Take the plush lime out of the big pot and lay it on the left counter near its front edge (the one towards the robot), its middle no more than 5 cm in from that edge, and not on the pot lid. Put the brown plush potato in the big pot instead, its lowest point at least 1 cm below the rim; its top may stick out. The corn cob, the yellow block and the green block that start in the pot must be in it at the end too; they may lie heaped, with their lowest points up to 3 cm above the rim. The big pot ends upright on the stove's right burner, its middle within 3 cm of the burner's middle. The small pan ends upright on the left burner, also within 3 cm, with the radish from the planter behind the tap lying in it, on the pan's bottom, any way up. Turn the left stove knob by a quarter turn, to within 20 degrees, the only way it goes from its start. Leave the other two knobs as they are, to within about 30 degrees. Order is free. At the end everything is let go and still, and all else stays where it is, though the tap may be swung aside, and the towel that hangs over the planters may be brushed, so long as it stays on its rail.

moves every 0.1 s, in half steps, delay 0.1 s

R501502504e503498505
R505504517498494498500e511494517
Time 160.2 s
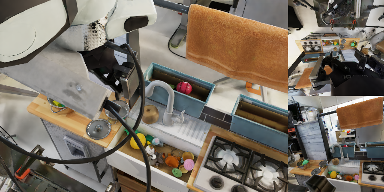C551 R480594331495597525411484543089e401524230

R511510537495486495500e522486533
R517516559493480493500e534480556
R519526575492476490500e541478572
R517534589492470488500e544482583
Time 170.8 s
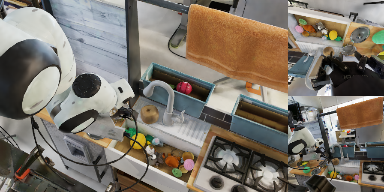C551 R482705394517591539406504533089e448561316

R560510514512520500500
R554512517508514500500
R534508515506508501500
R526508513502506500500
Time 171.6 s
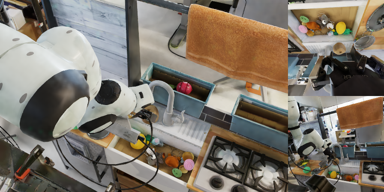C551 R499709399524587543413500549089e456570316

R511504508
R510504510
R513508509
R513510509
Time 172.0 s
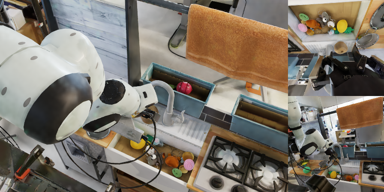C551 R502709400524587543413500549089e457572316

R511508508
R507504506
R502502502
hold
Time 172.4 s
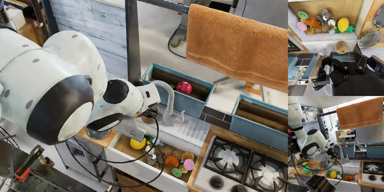C551 R504710401524587543413500549089e457573316

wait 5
R501506504503510505500
R503512507504518509500
R504522511506522511500
R503526515508526512500
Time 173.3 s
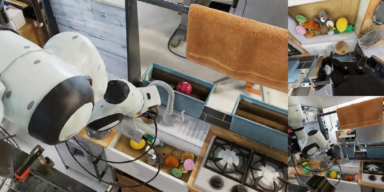C551 R504713402524587543419494558089e457576318

R507532518506522509500
R510538520505514507500
R512536521504506503500
R512534519
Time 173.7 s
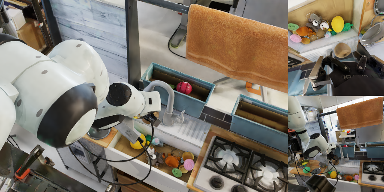C551 R505720406524587543427487567089e457583320

R509526514
R505522513
R506516509500502500460
R505512507500502500460
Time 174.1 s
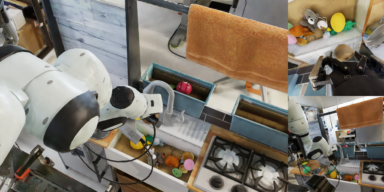C551 R507725408524587544427487567086e457589322

R501506504500500500460
R500502502500500500460
R500502498500500502460
R500502498500500500460
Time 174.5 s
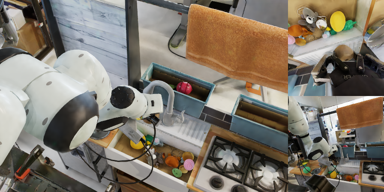C551 R507726409525587544427487567070e456591322

R497496493500500500460
R495490487
R487472475
R482456466
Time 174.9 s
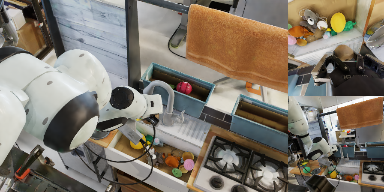C551 R506724407525587543427487567070e457587321

R474444456
R471444451
R474452458
R480462467
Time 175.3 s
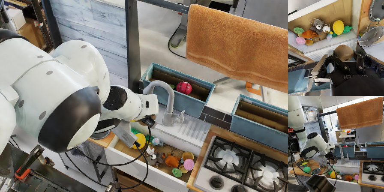C551 R501713398525587543427487567070e460577316

R491480484
R497494495
hold
hold
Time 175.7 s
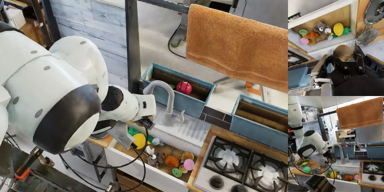C551 R500711396524587543427487567070e460572314

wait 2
R481494504
R463490511
R444486515
R438482516
R438484514
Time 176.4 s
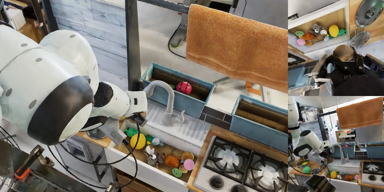C551 R490708400524587544426487566070e456570316

R442486513
R441488517
R441490517
R441490519
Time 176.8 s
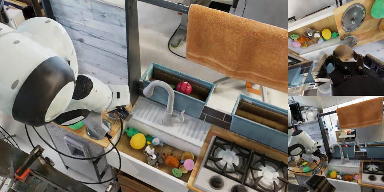C551 R477706404524587544426487566070e447568321

R443492519e440486524
R443494521e436488526
R439496520
R441496521
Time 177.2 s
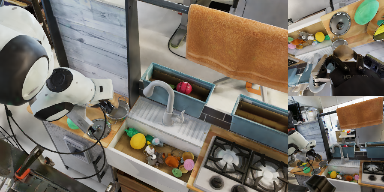C551 R463705408524587544426487566070e436567326

R448496524
R446498526
R443500527
R445502528
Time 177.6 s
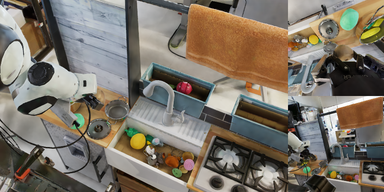C551 R453704413524587544427487567070e425567329

R445502528
R443502527e408508510
R443500527e397510506
R444500525
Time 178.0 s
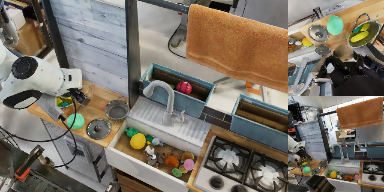C551 R439705420524587544426487566070e407569331

R444502525
R447502528
R454502525e393530482
R468502516
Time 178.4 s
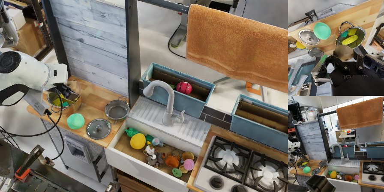C551 R427705425524587544426487566070e388573330

R484514509
R494522507
R492522511
R486518507
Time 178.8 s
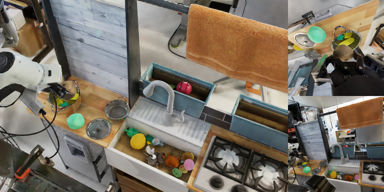C551 R424708426525587543427487567070e380578329

R491510504
R500508502500500500514
R504510503500500500514
R502514502500500502514
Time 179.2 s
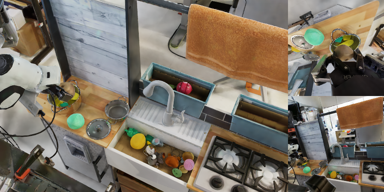C551 R422711427525587544426487567073e379581330

R500516502500500500508
R500512502
R500506500
hold
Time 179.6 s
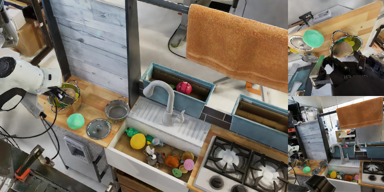C551 R422714427525587543426488566084e379582330

hold
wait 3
R495488493
R493474486
R484452478
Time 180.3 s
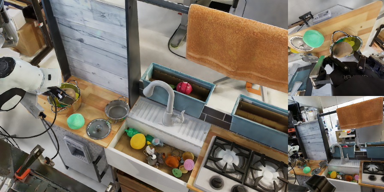C551 R422712427525587544426487567084e379581330

R479442471
R466460489491496496460
R457482512483492494460e401522453
R453500531480490490460
